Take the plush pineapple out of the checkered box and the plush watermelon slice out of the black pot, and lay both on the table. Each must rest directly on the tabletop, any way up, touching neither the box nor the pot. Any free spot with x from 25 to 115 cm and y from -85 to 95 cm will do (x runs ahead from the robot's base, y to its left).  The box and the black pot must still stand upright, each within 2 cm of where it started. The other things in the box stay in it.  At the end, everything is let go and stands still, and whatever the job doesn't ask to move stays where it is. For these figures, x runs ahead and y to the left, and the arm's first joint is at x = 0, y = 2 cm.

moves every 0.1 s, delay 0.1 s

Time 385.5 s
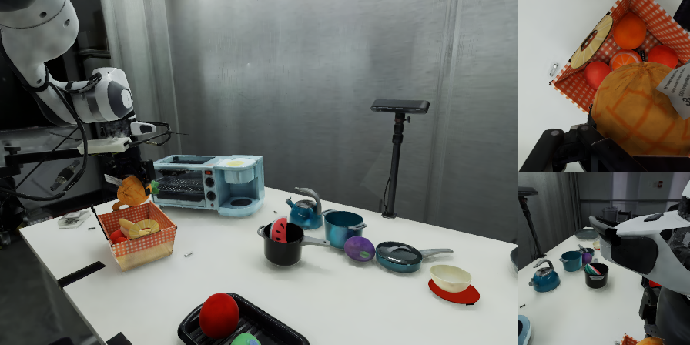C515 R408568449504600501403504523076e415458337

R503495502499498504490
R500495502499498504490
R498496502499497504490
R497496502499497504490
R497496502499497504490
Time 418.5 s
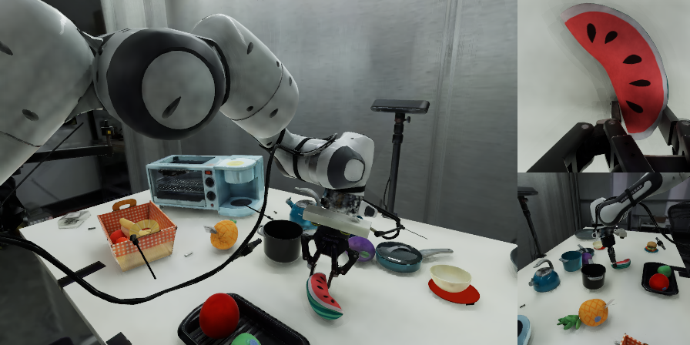C515 R532610397472594482411482543039e469494337

hold
hold
R499499499500500501531
R499499499500500501531
R499499499500500500531
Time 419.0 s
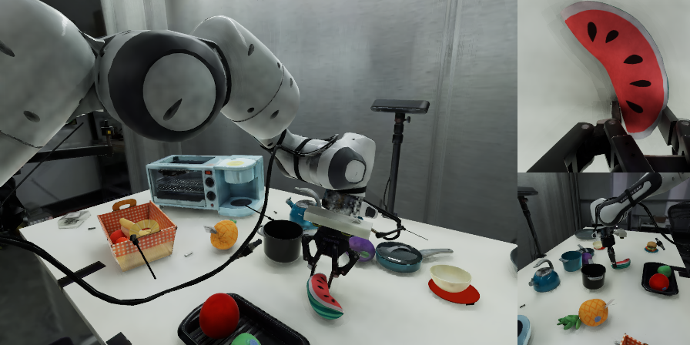C515 R532611397472594483411481542042e469494337

R499498500500500500524
R499496500500500500515
R499494500500500500507
R499495500
R498495500
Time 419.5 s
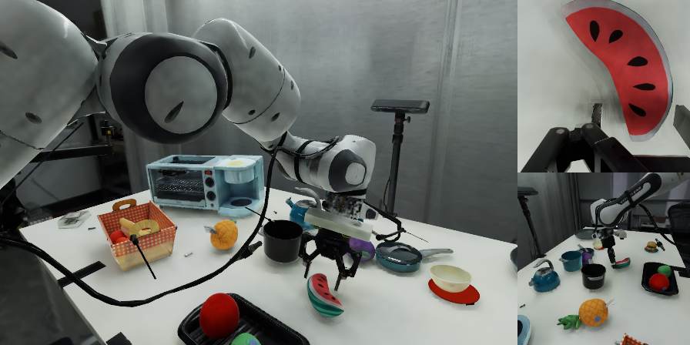C515 R532612397472594483411481542070e469495337

R498495499
R497496499
R497496499
R497497499
R496498498
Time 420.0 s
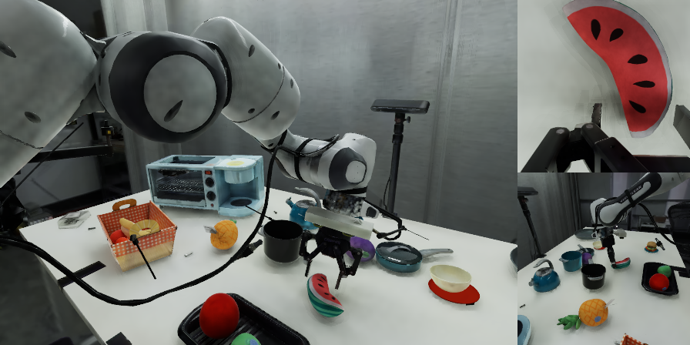C515 R533611397472595483411481542070e469494337

R501484501
R506468503
R509450505499500501518
R510437506500500500518
R508433506500500500515
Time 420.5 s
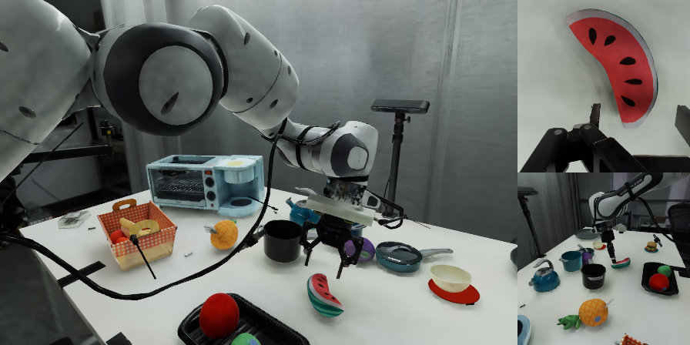C515 R534599398471594482411481542081e468491337

R505434504500500500506
R503443502
R503452502
R503472501
R503488502
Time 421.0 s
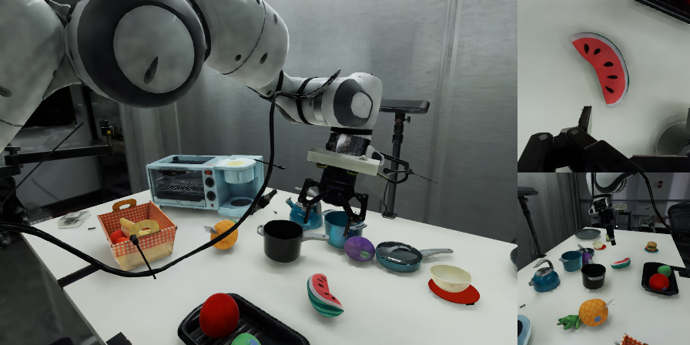C515 R534578398472594482411481542088e465485335

R503500502
R503504502
R503504502
R503504502
R503504502
R504504502
R503503502
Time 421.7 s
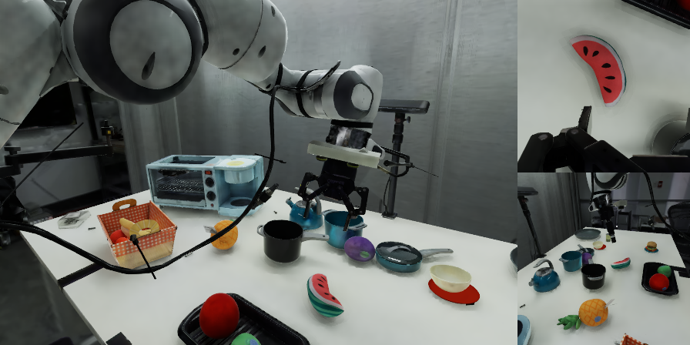C515 R534576398471594482411481542088e464485335

R503501502
hold
hold
hold
hold
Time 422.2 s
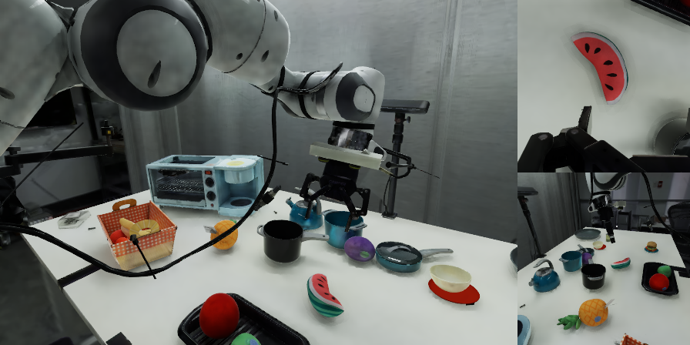C515 R535576399471594482411481542088e465486336

hold
hold
hold
hold
hold
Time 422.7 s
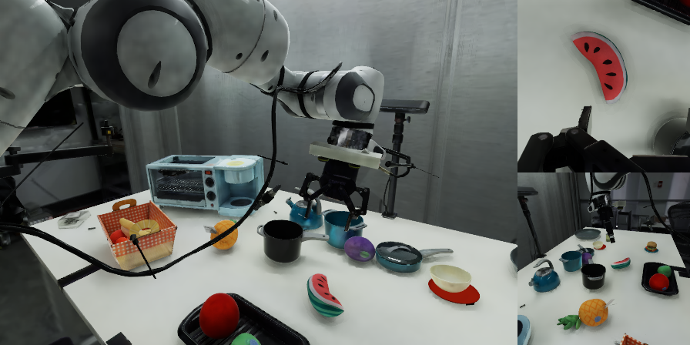C515 R535576399471594482411481542088e465486336

hold
hold
hold
hold
hold
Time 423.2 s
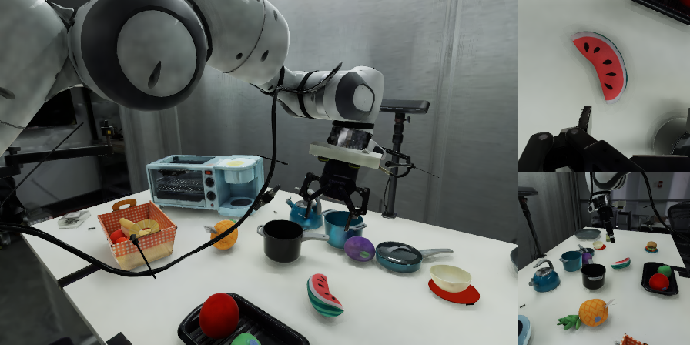C515 R535576399471594482411481542088e465486336

hold
hold
hold
hold
hold
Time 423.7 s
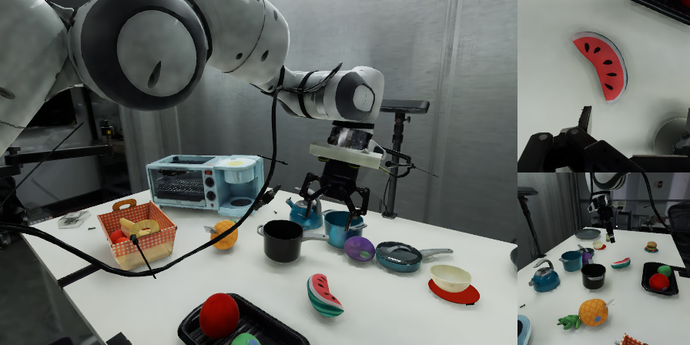C515 R535576399471594482411481542088e465486336

done
